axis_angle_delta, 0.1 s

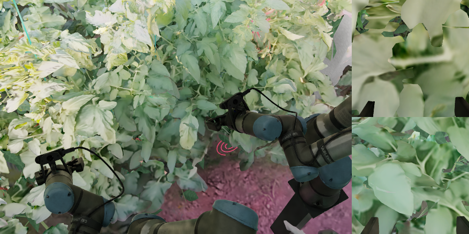R 384 -146 806, 73 11 -68, 15 -99 0, 87. L 428 425 873, 69 -10 -72, -14 -99 1, 87. Camera -238 353 2193, 43 -23 -88, -47 -88 0

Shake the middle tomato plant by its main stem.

right position: -1.6 -1.0 2.8; rotation: -0.10 0.92 -0.37 4.2; gripper: 8.8
left position: -2.3 0.7 4.2; rotation: 0.19 0.91 0.38 4.1; gripper: 8.7
